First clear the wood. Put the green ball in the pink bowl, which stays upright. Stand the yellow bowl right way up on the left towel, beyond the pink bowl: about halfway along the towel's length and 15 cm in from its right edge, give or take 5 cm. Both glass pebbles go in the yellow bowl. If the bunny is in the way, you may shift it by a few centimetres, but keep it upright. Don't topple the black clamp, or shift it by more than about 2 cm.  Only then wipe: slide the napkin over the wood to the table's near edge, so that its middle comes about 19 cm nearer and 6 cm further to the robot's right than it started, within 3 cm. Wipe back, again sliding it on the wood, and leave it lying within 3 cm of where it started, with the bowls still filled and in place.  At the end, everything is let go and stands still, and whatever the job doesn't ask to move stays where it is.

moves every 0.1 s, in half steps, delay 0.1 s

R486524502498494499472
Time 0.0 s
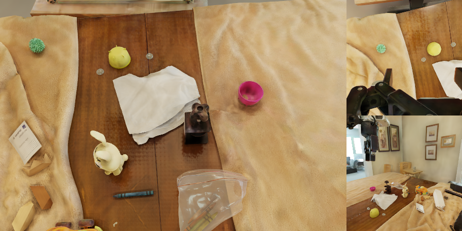C563 R446548369493598516599509490088e457476477

R473546502497486498472
R446588505494474495474
R424620508492464494484
R410640513490458493495
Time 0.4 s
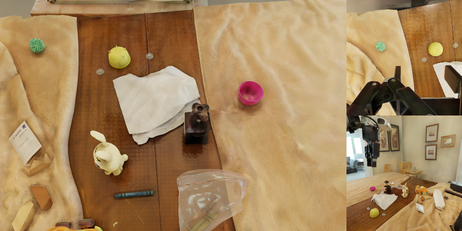C563 R444553368493599515600508494065e457476477

R407648517490454493500
R408648519490454493500
R409648514489452492500
R409648511489452492500
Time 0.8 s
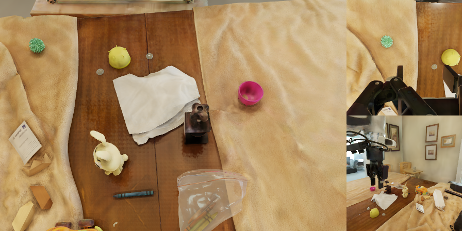C563 R429577370496599509599503517060e453476476

R407648510489452494500
R410646510491456496500
R416644509492458497500
R434624505495466496500
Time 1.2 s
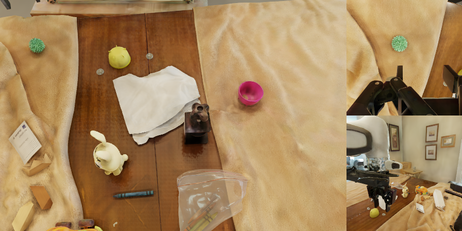C563 R417599371499600502593500537060e449474468

R450606503497474498500
R472568497498484499500
R489536492498490499500
R496512489497494500500
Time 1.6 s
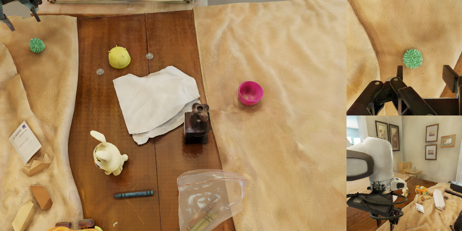C563 R409614373500600502588499548060e446474456

R498498489
R497494488
R497494490
R498494493
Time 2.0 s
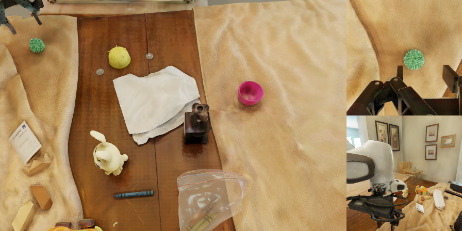C563 R409615373499600501587500549060e446474453

R499496494
R498496496
R500496497
hold
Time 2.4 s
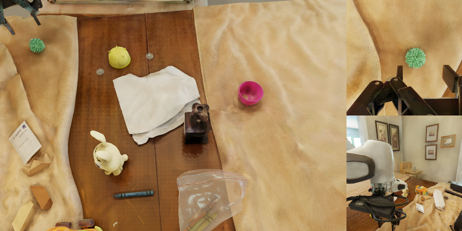C563 R409615372500600500587500550060e446474453

hold
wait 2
R500524500
R498550499
R497578500
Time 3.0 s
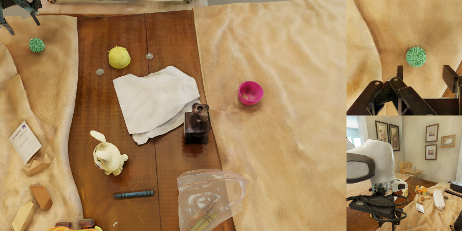C563 R409615371500600500587500550060e446474452

R496600502
R495602506
R492594507505498504500
R492568507505498504500
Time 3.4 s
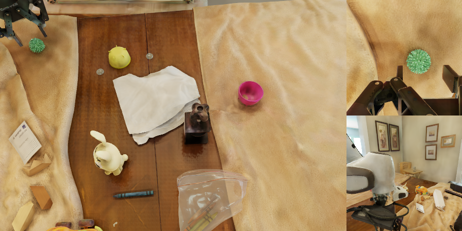C563 R410624370502600498587500549060e446475443

R495542504
R496524499
R498512496
R498508496
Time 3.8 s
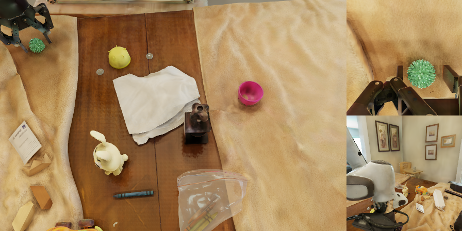C563 R409631372501600500587500550060e446477434

R500508497
R498510499502500501460
R497508500502500501460
R496506502502500501460
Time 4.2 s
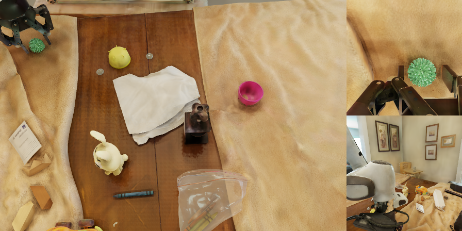C563 R409632371500600500587500550052e446477433

R496504502502502501460
R496500502500502500462
R496500502500502500471
R496500502500502500471
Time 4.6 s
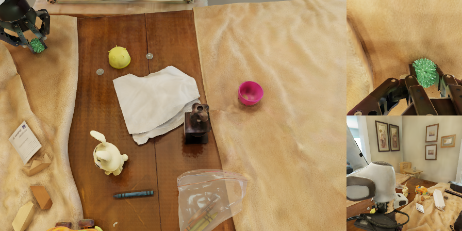C563 R409632371500600500586500550028e446477432

R496500502500502500471
hold
hold
hold
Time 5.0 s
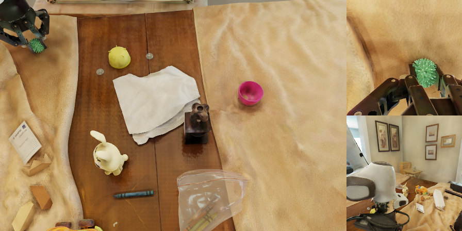C563 R409632371500600500587500550028e446477432

hold
hold
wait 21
R518464496500496500490
R532428491500492500490
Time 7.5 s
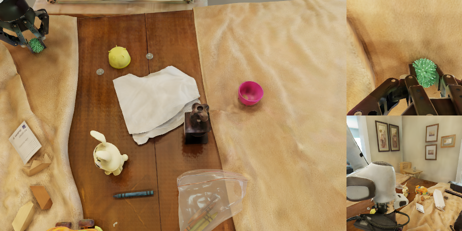C563 R408632371500600500587500550028e446477433

R581410479500486500490
R620400468497480498490
R653416463495478496490
R671436463497476498490
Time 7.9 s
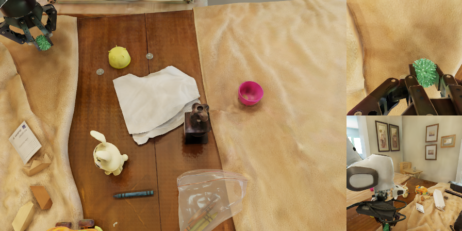C563 R420625366499600501583500555028e448475440

R674456466498476499490
R669466465500476500490
R666470463500476500490
R663470457501476498490
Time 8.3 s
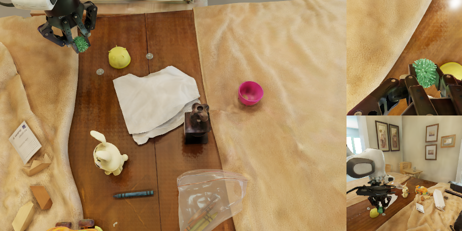C563 R448620360500600500575500566028e452474444

R660470451501476498490
R659474445502478501490
R660478441503478502490
R663482437503478502490
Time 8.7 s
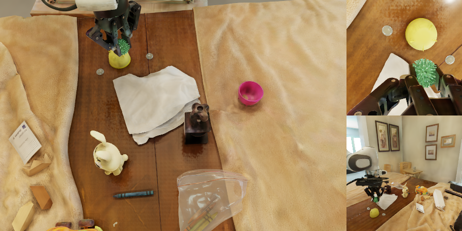C563 R474617355501600499566500575028e457474442

R665484434503478502490
R663484433504478501490
R665484431504478501490
R666484430504476501490
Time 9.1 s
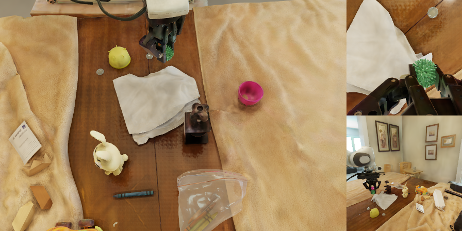C563 R497615349500600499558501582028e464476435

R667484428503476502490
R668486427503476502490
R665488427503478502490
R659492425502478504490
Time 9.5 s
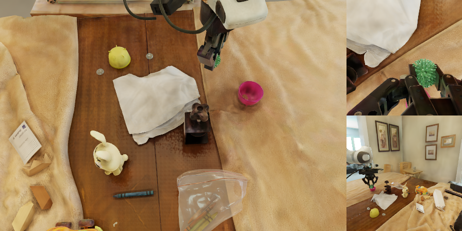C563 R527614342502600499545500589028e475481425

R626504432502480504490
R595516437501482506490
R549514449501488506490
R515504456501494506490
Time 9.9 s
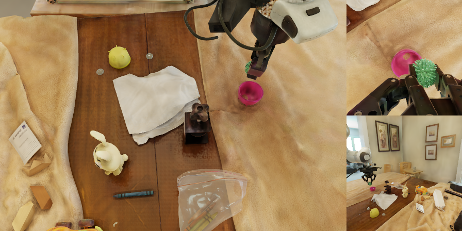C563 R547615337502600500537499593028e483488417

R494492465501496506490
R487482470
R484478475
R482478477
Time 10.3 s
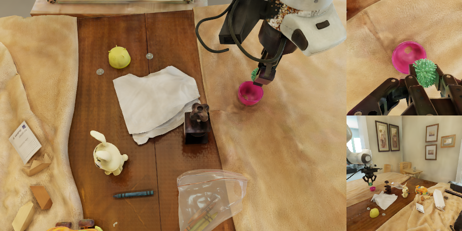C563 R551618334501600501535498594028e486491413

R484482481
R488488486
R494494495
hold
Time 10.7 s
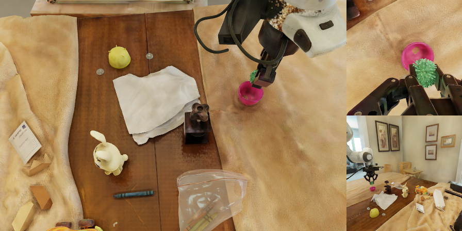C563 R549616331499600501535500594028e485491413

R502500507
R501500506
R500500503
hold
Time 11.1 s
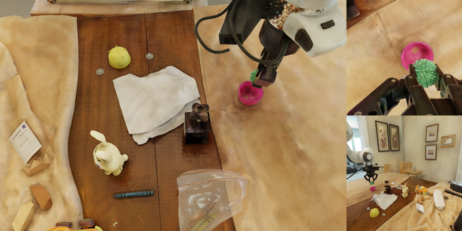C563 R549615331500600501534499594028e485491413

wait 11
R494524501
R490546500
R491558498
R496564492
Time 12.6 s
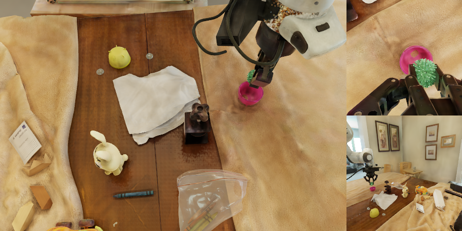C563 R548618333499600502534498594028e485492412

R501548488
R505530486
R505514486494500498490
R506506485494500498490
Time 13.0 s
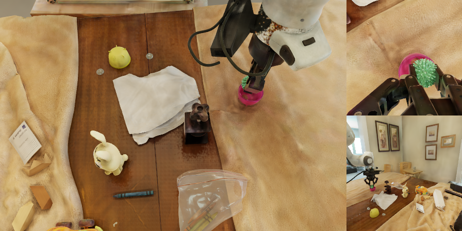C563 R547624333499600503534498594028e486494410

R504504488496500499515
R500506493497500500515
R501506496497502500515
R500504497500502500509
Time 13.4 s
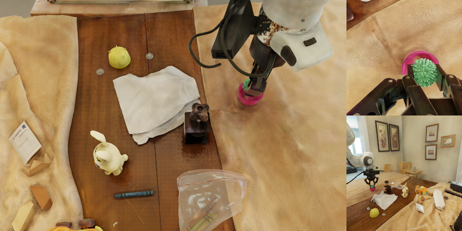C563 R548624332500600501534499594034e486494410

hold
hold
hold
hold
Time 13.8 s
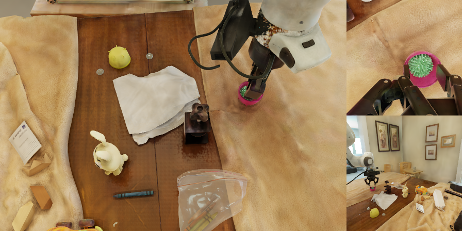C563 R547625331500600501534500594043e486494410

hold
hold
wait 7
R488468506500494510500
R475438514499488522500
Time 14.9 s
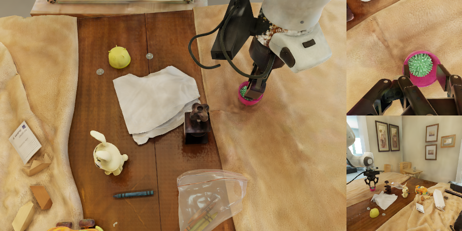C563 R548625331500600501535500594043e487494410

R433428535500476540500
R398426556499470554500
R365448573497466563500
R348472586496464565500
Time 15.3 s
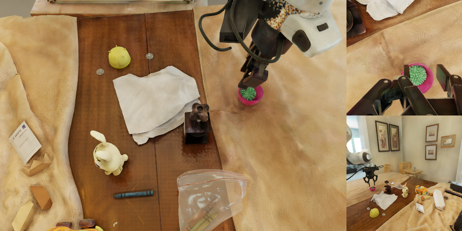C563 R542618334485599501526503597043e487492413

R336490594496464565534
R331498598497464563534
R331496598499462564532
R331492598499462564522
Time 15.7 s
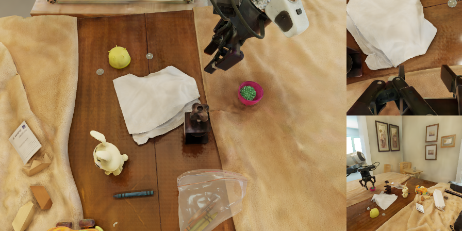C563 R522616345453588494506510599056e486487420

R335490596497460563513
R336490594497460563500
R341496588497462560500
R346504582498462559500
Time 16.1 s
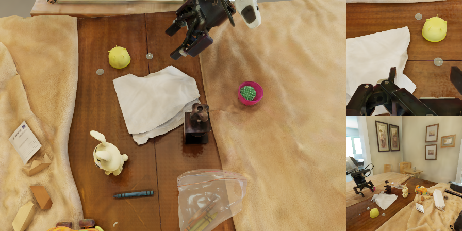C563 R496617359426565482482507598078e486485425

R373516559499468547500
R398526538499472537500
R438520519499482524500
R465512506499488514500
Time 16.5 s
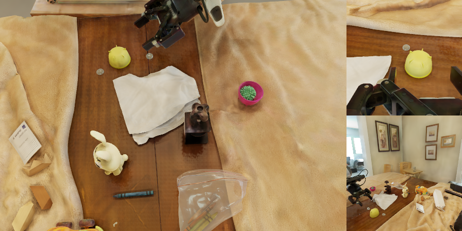C563 R479620367417547471468502595078e487485427

R486504502500494507500
R493498500499494504500
R496496499
R496496499
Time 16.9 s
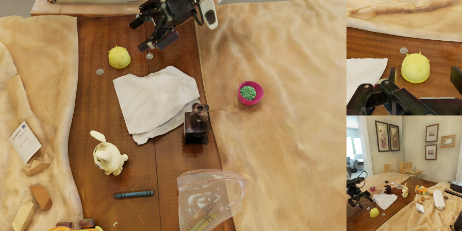C563 R475622368415543469465500594078e489486425

R496498502
R495500504
R496500505
R496500505
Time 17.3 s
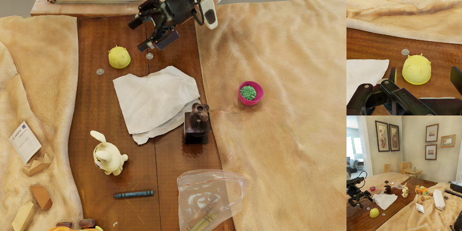C563 R475621368415542467464500593078e489486425

hold
hold
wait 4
R482520491
R462540481
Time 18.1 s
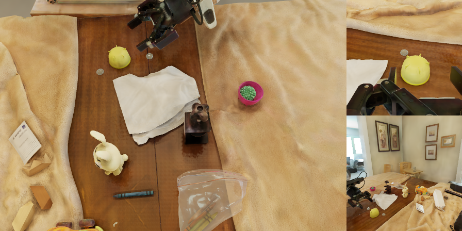C563 R474621368415541466463500593078e489486425

R442558474
R430574470
R432572474504504495500
R440566477504504495500
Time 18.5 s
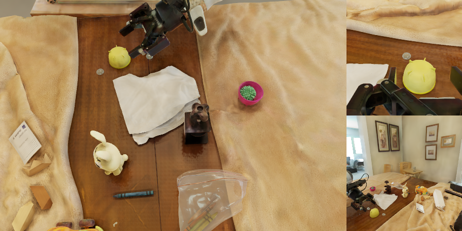C563 R467626365415540465462501592078e490488422

R462550484504504495500
R480534490
R492524494
R499520494
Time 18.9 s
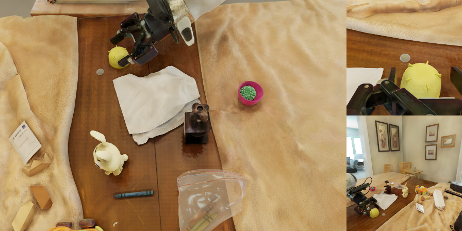C563 R461631363415540466463500593078e490491417

R500520493
R499518494
R498516493501502498460
R496512492501502498460
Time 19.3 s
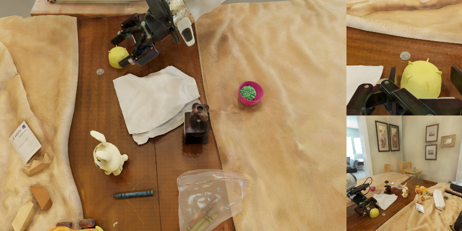C563 R462632363416542466463500593076e490491417

R498510493500502500460
R500506497500500500460
R501502498500500500460
R501502498500500500460
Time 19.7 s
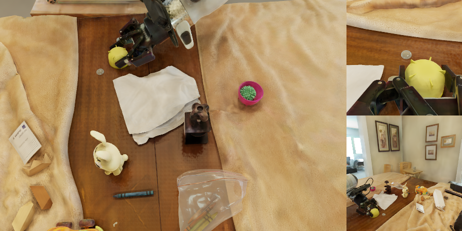C563 R461633362416542467464500593055e491492416

R501502498500500500460
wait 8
R508466496492504494490
R518430493481508488490
R552398477462516474490
R584372465445522463490
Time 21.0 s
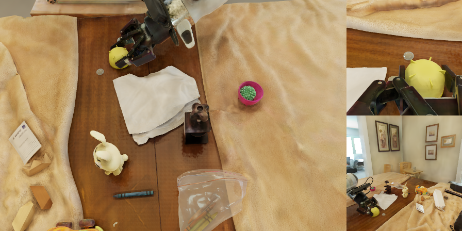C563 R462632361416543467464503593055e490491416

R614370458432528454490
R634378458426530452490
R644392458425532451490
R646404460423534452490
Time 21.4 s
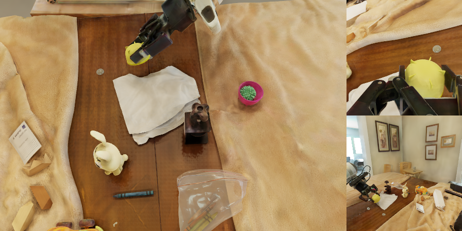C563 R479616351424551460483543589055e483483426

R644416456425536451490
R643426450423538449490
R641438443425540446490
R640452438428540446490
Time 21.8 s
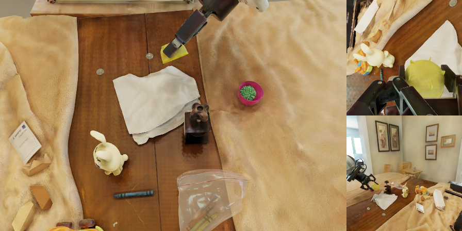C563 R501604341432554451513575565055e484482429

R636470430431542445490
R636486422432542444490
R633504413433542442490
R635516404433540439490
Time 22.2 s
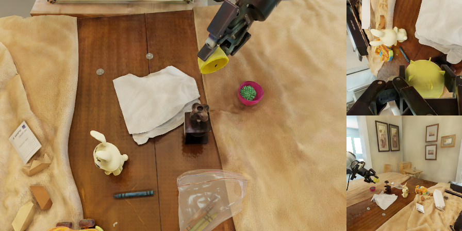C563 R520599329439556444548583529055e489486426

R634530393435538436490
R631538386437538435490
R629544382438536433490
R630548380439536431490
